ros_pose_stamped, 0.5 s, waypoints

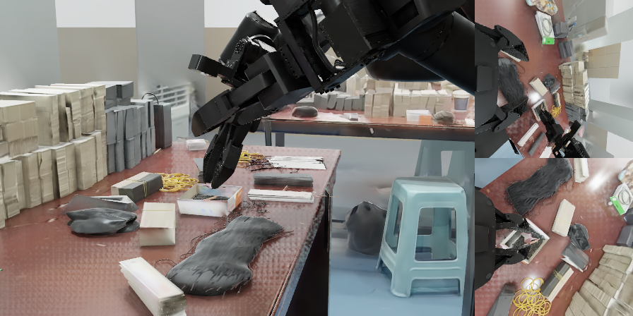R 356 154 56, 33 27 -90, 63 -78 -1, 33. L 270 429 208, 75 -36 -56, -41 -91 3, 92. Camera 46 1201 354, 23 -95 -23, -97 -24 0
right_pose: {position: {x: 0.3562, y: 0.1544, z: 0.0562}, orientation: {x: -0.920, y: -0.327, z: -0.205, w: 0.076}}
right_gripper: {position: 0.0325}
left_pose: {position: {x: 0.2704, y: 0.4293, z: 0.2077}, orientation: {x: 0.865, y: -0.181, z: 0.454, w: 0.111}}
left_gripper: {position: 0.0924}

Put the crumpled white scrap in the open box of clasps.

right_pose: {position: {x: 0.3532, y: 0.1572, z: 0.0297}, orientation: {x: -0.917, y: -0.334, z: -0.206, w: 0.073}}
right_gripper: {position: 0.0426}
